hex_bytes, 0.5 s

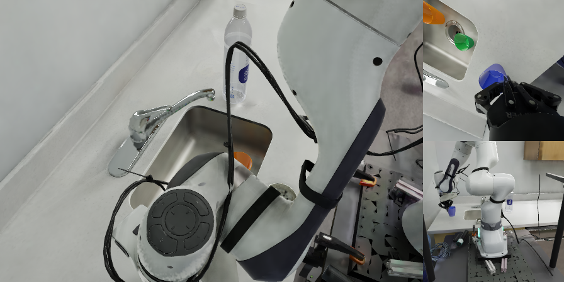R -90 660 200, -16 98 12, 11 14 -98, 4. Camera 733, 0 77 63, 100 0 0

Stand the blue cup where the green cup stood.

80B8048288037F07EA900
